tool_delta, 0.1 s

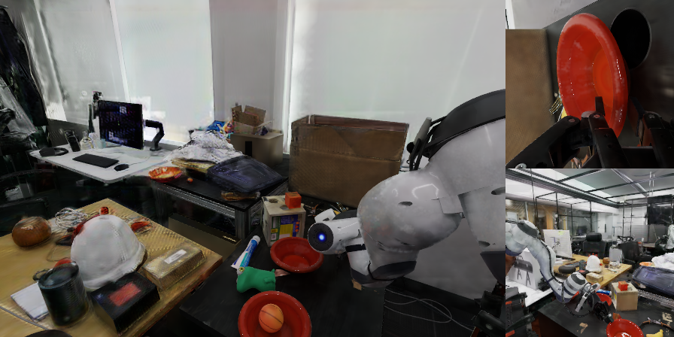R 356 547 738, 56 51 65, -31 86 -40, 29. Camera 604, 0 35 94, 100 -1 0

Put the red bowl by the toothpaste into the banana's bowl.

R497506515497498501501
